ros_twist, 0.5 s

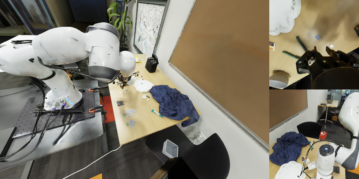R 455 157 49, -6 14 -99, -76 -64 -4, 48. Camera 250 -507 754, 33 61 -73, 92 -37 10

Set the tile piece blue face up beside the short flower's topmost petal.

twist: {linear: {x: -0.035, y: -0.122, z: 0.003}, angular: {x: 0.18, y: 0.10, z: -0.42}}
gripper: {position: 0.048}
